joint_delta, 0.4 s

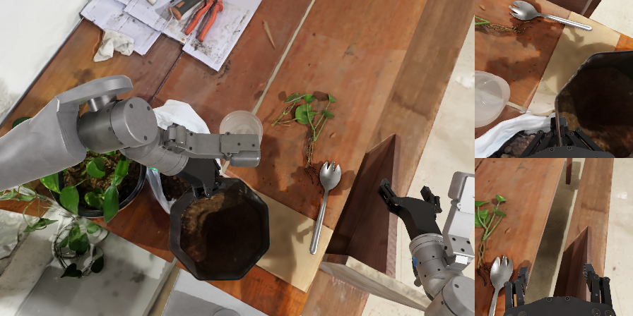R joints -7 19 -2 -124 30 62 -10, 464 -211 127, 78 16 -60, 18 -98 -3, 72. L joints -66 65 69 -122 -56 65 -35, 338 126 162, 10 -46 -88, -93 -35 8, 3. Camera 217 48 769, 28 10 -95, 36 -93 0

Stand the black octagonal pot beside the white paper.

L498501499499496496496497
